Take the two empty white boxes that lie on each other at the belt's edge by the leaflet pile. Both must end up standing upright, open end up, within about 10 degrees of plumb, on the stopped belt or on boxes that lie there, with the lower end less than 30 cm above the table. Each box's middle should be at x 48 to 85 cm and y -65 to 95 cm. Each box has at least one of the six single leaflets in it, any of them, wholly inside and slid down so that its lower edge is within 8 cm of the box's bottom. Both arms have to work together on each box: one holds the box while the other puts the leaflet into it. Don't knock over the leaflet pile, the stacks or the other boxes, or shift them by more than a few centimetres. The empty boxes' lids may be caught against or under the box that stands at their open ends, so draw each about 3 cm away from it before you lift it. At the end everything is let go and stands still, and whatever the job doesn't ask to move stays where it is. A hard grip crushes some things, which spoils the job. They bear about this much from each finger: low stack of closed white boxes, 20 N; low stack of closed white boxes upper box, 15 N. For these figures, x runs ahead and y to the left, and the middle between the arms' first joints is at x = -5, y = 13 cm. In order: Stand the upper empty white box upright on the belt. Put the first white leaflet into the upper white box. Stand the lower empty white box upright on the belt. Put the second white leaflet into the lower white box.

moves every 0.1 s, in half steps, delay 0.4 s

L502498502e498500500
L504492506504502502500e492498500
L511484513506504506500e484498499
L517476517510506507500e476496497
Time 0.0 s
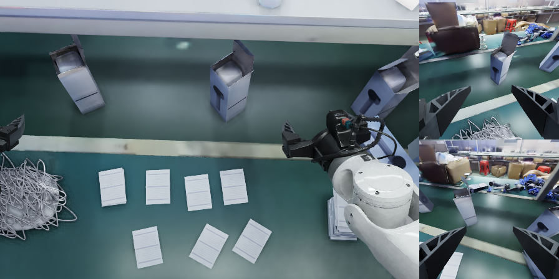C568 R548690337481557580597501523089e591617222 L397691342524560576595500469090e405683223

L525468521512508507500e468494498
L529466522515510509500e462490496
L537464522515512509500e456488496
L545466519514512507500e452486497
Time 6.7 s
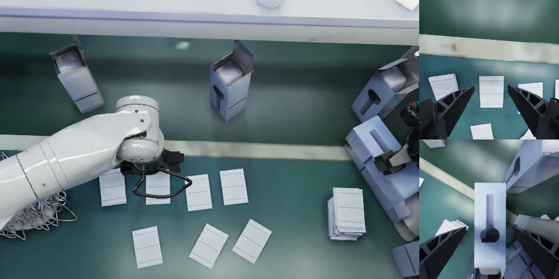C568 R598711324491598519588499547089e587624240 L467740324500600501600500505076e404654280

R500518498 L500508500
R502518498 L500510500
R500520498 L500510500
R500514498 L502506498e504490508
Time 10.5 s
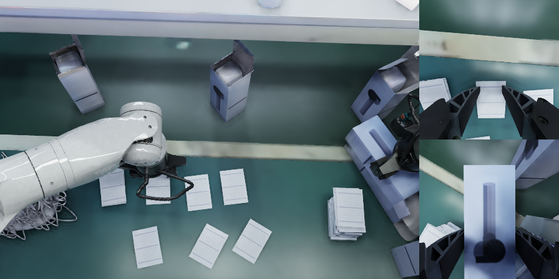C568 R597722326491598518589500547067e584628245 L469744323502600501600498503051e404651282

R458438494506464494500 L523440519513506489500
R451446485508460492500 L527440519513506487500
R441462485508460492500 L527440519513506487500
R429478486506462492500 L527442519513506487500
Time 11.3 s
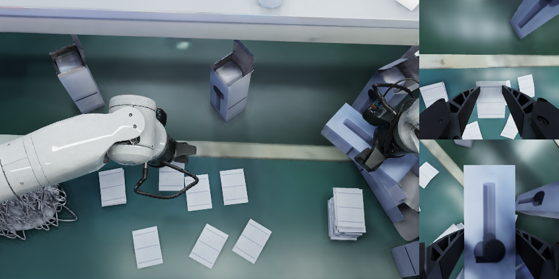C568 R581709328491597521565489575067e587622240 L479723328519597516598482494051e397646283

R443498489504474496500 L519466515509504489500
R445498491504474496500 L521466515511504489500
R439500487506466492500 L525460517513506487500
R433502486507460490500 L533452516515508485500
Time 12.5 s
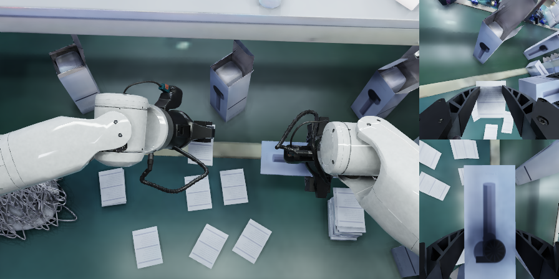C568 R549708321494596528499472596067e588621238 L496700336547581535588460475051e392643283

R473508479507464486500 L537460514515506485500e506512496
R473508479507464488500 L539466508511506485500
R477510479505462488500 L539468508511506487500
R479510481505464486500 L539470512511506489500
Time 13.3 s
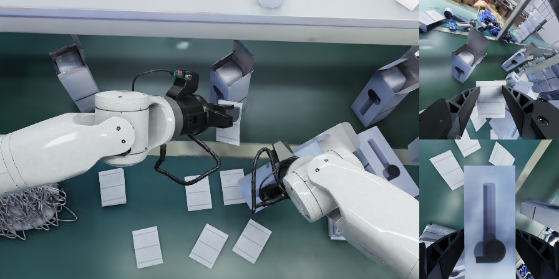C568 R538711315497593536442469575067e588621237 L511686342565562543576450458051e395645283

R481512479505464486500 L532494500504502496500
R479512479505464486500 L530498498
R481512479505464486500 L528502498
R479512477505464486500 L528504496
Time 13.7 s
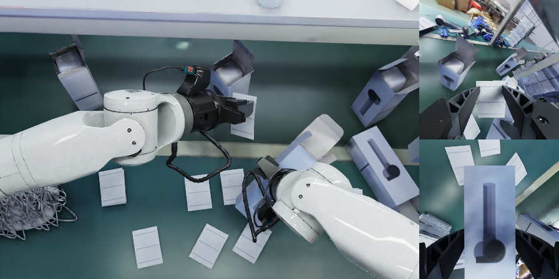C568 R535712312498592540423473558067e588621236 L517683343568558544573449455051e398645284

R481512477505464486500 L526504497
R481512479503466488500 L524504499
R485510483503472490500 L520502499
R487508487504478492500 L516502499
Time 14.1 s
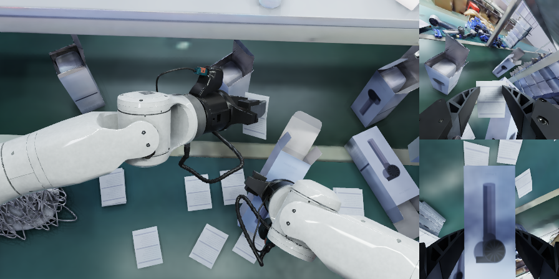C568 R531714308497590544407482531067e589622235 L523683342569557544572448454051e403646285

R491506488502488496500 L510500499e512508497
R493504488500488496500 L508502500e512510497
R491504488502484494500 L512502499
R491506488504482494500 L512502499
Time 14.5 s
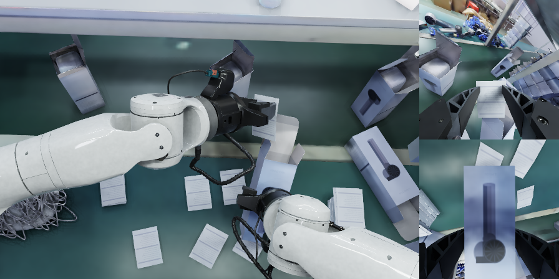C568 R529715306496589546402488514067e589622235 L527684342570557544572448454051e406647285

R489508487502482494500 L512500499
R493506490500490496500 L508500502
R496502494 L504500502
R496502496
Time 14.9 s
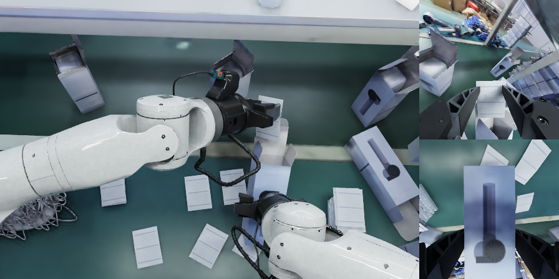C568 R527716305494588548400492503067e589622234 L529684341569557544572448454051e408648285

R498502496
R498502496
hold
hold
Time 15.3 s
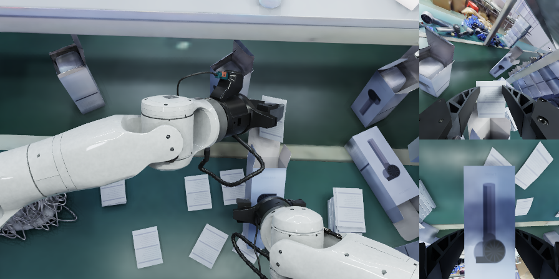C568 R527717304494588547400493499067e589622234 L530684342569557544572448454051e409648285

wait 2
L497510488
L497518476
L496530464
L496536462
L496536460
L496532464
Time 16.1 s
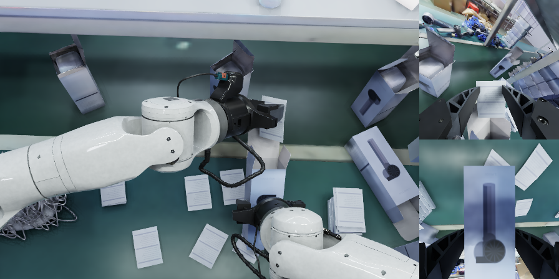C568 R527717304494588547400493499067e589622234 L530686339569556545572448454051e408649284

L496526470
L495516484
L497512486
L497512488
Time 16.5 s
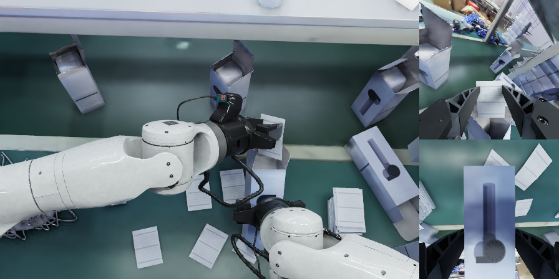C568 R527717304494588547400493499067e589622234 L529692332569556545572448454051e407652282

L497514484
L495512488
L497510488
L497510488
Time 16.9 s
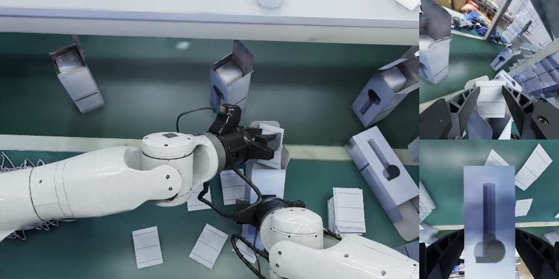C568 R527717304494588547400493499067e589622234 L529694330569556545572448454051e406654281

L497510488
L498508492
L498506496
hold
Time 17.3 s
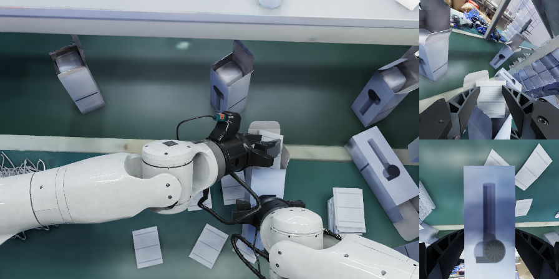C568 R527717304494588547400493499067e589622234 L529696327569557545572448454051e406655280

hold
hold
L498500500500500500524
L498500500500500500524
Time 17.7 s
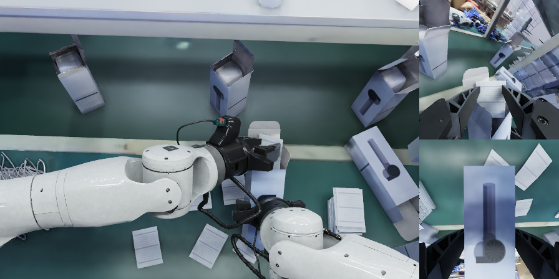C568 R527717304494588547400493499067e589622234 L529697326569557545572448454051e406655279

L498500500500500500516
hold
hold
hold
hold
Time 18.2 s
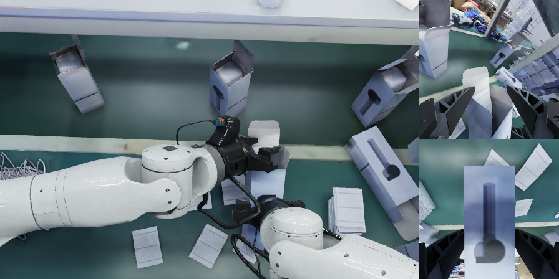C568 R527717304494588547400493499067e589622234 L529697327569557545572449454075e405655279

L479480489
L461460480
L457456482
L447474485494496506500
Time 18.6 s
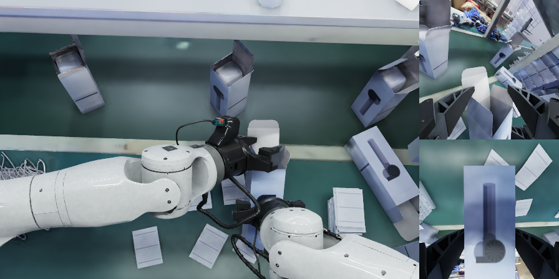C568 R527717304494588547400493499067e589622234 L528696326569557545572449454075e403655279

L435490482487492515500
R512498529512502497500 L445510491485490517500
R523496559524506497500 L462526498485490515500
R525498553520506497500 L476528499487492513500
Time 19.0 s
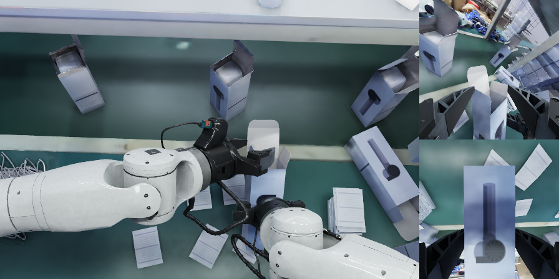C568 R527717304494588547400493499067e589622234 L520691322568559544574449455075e398654279

R525500553520506495500 L480530501487490513500
R528496565524508495500 L482538501483490515500e522512499
R523500553520508495500 L486534503487492513500e520512499
R525498553520508495500 L488536501487492513500
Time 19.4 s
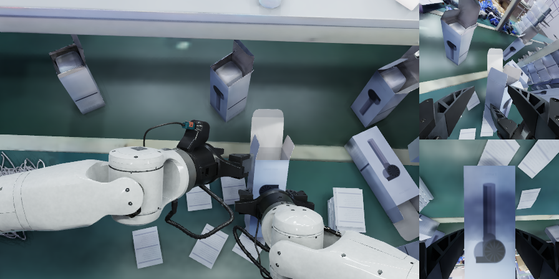C568 R530716313497581559400495501067e588624237 L510697320556572541583454467075e396653278

R528496563524508495500 L484542499483490515500
R527498555522506495500 L486534501485492513500
R525498555522506495500 L486534501487492513500
R530498562524508495500 L482540501485490515500
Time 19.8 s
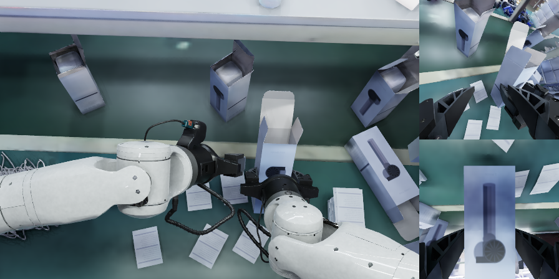C568 R534715325502570571400497506067e586626240 L506705320545582536589461478075e399654279

R525498553520508495500 L486536501487492513500
R527498555520508495500 L488536501487492513500
R528496565526508495500 L484542499483492515500
R525498557522506495500 L486536499485492513500
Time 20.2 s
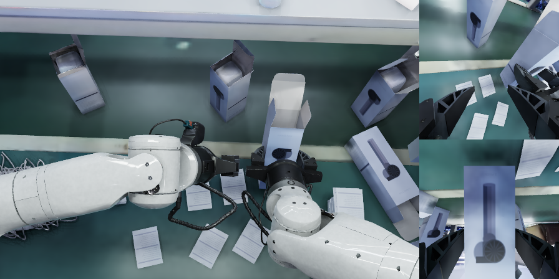C568 R539714336508557581400499510067e584630245 L502713320534589529594468488075e403655279

R525500557520506495500 L484536501487492515500
R530498566524508497500 L482542501485492517500
R523500555520508497500 L486534501487492513500
R521506551518506495500 L486534501485492513500e531484514
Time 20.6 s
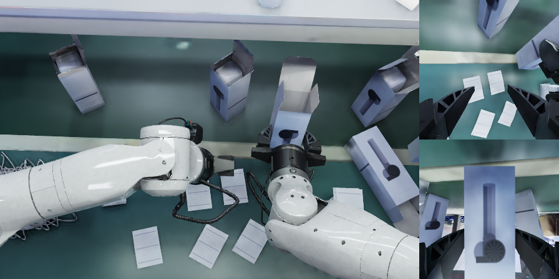C568 R543713346512545588401500514067e580634250 L499720320525594522597475495075e408655280

R521508553520506495500 L486538499485492515500e535480516
R521508549516506497500 L484534507489492515500
R512514535510504497500 L490528503489494511500
R512516527506502498500 L490524501491494511500
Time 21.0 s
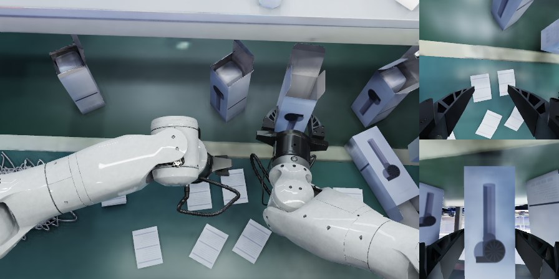C568 R548713359518530594402500519067e574640257 L494729320513599511599487504075e414654281

R507518522504502498500 L492520498492494508500
R509514518 L496516498492496506500e523484509
R505510514504502500500 L496514498494498506500e519480511
R507508512 L496508506498498504500
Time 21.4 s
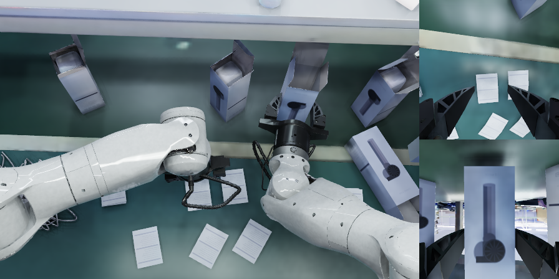C568 R550716366520523595402500520067e568644260 L492735320504600505599495510075e420652282

R507506510 L500506504498498502500
R506506506
R504508502 L504500500
R502512500 L504498498e503482510
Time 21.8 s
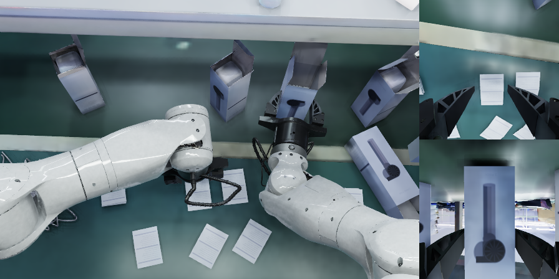C568 R550719368521522595402500521067e566647262 L490738320501600501599499512075e423651283

R504508502 Le503480512
R504502502 L498496506
R504502500
R504502500
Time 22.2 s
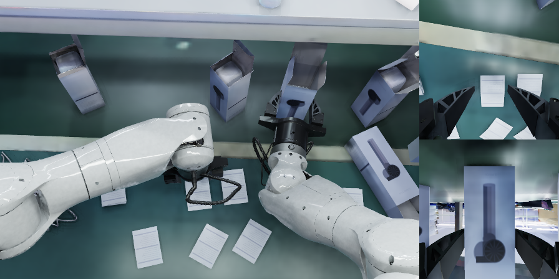C568 R550720368521521595402500521067e564648262 L490739319501600499599500513075e423650283

R504502500
R504502500
hold
hold
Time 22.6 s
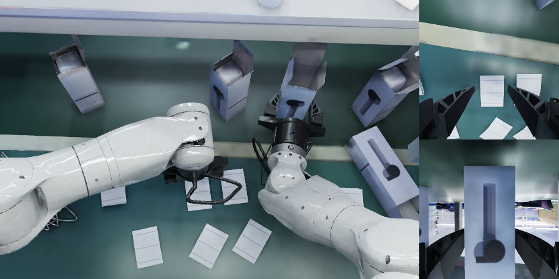C568 R550720369521521596402500521067e564649262 L490738320500600500599500512075e424649284

hold
hold
R502502500500500500519
R502500500500500500519
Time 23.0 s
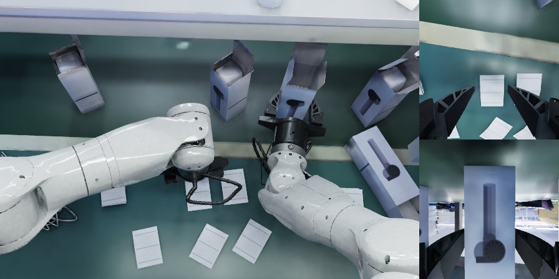C568 R550720369521521596402500521067e564649262 L490738320500600500599500512075e424648285

R500498500502500500512
R498496502
hold
hold
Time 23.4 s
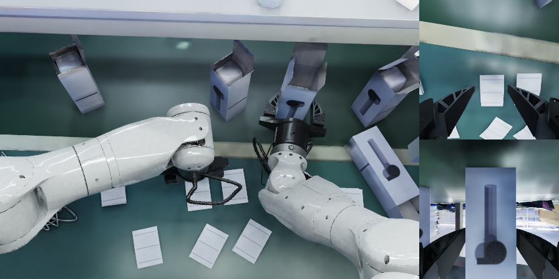C568 R551721368521521595402500522083e564649262 L490738320500600500599500512075e424648285

hold
R492490472494500502500
R487482445488498503500
R484476431484496505500
R491482450490498505500
R499484452485506513500
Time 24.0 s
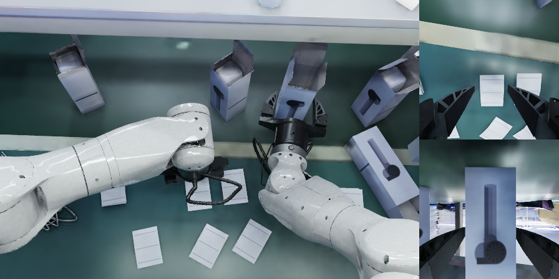C568 R550720367521522595402500522084e566647261 L490738320500600500599500512075e424648285

R503484442475510521500
R509480447473514526500
R514482459476516527500
R512484469478516527500
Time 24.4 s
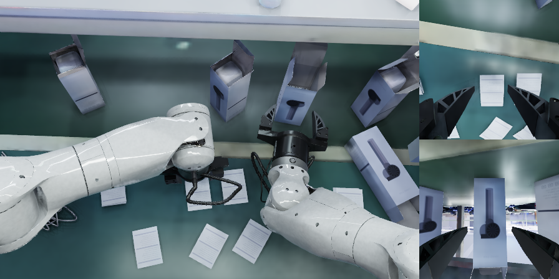C568 R548718355520534592403498522084e574640256 L490738320500600500599500512075e424648285

R517486473479516527500
R517488475479516527500
R519488477479516527500
R517488479479518527500
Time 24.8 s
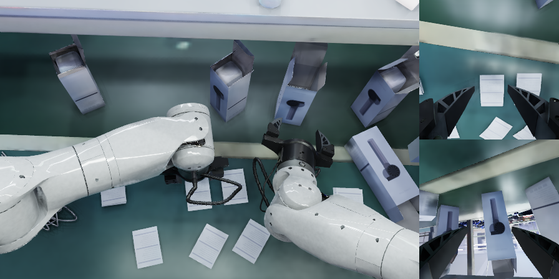C568 R551716345522555581407485535084e581633249 L490738320500600500599500512075e424648285

R519488481479518527500
R519488481479518527500
R523488481479520525500
R523490483481520525500
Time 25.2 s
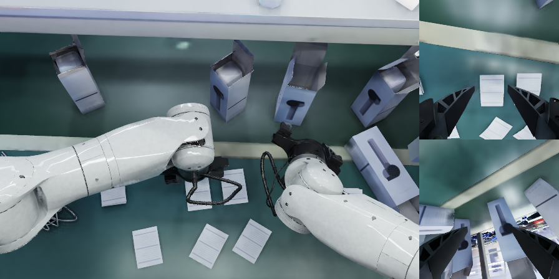C568 R555715339518571567417475549084e585628244 L490738320500600500599500512075e424648285

R527490484481522525500
R531492486483526525500
R533492488485528523500
R533494486485528523500
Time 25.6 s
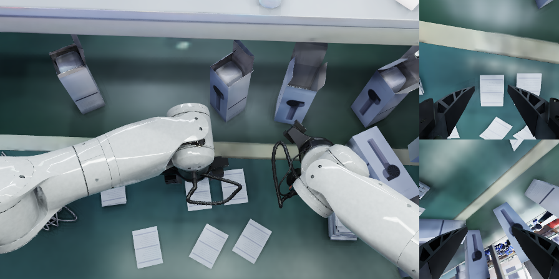C568 R557715334511584553430469564084e587625240 L490738320500600500599500512075e424648285

R533494488485528523500
R537496490487532521500
R538496492489534519500
R538498494491534517500
